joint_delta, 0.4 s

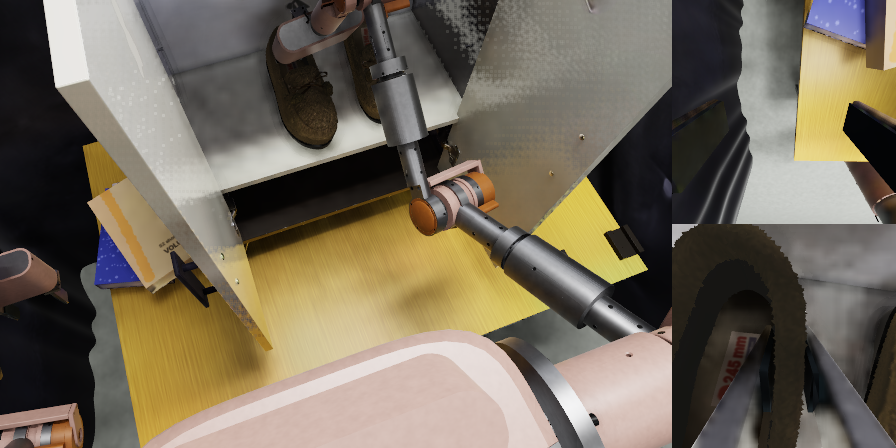R joints 157 -106 -81 -60 -14 95 -6, 707 -174 399, 52 8 -85, 16 -99 0, 14. L joints -114 -84 103 -110 -14 133 -20, 443 422 250, -3 1 -100, 2 -100 -1, 78. Camera 55 -8 1108, 38 -14 -91, -33 -94 0

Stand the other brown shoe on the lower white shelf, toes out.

R499499507508495486495486
